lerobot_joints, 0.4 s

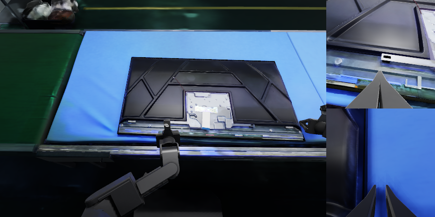R joints -30 47 14 -30 -45 32 33, 481 -604 44, 61 4 -79, -7 -99 -10, 15. L joints 16 -15 -60 97 22 65 -35, 426 85 76, 82 6 -57, 9 -100 3, 0. Camera 141 98 806, 48 1 -88, 1 -100 0
{"right_j1.pos": -30.3, "right_j2.pos": 46.8, "right_j3.pos": 13.5, "right_j4.pos": -29.6, "right_j5.pos": -45.4, "right_j6.pos": 32.3, "right_j7.pos": 32.5, "right_grip.pos": 15, "left_j1.pos": 16.3, "left_j2.pos": -15.3, "left_j3.pos": -60.4, "left_j4.pos": 96.8, "left_j5.pos": 21.9, "left_j6.pos": 65.1, "left_j7.pos": -35.0, "left_grip.pos": 0}

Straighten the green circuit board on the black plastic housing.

{"right_j1.pos": -30.3, "right_j2.pos": 46.8, "right_j3.pos": 13.5, "right_j4.pos": -29.6, "right_j5.pos": -45.4, "right_j6.pos": 32.3, "right_j7.pos": 32.5, "right_grip.pos": 15, "left_j1.pos": 16.1, "left_j2.pos": -16.3, "left_j3.pos": -60.4, "left_j4.pos": 96.5, "left_j5.pos": 22.0, "left_j6.pos": 65.1, "left_j7.pos": -35.2, "left_grip.pos": 0}
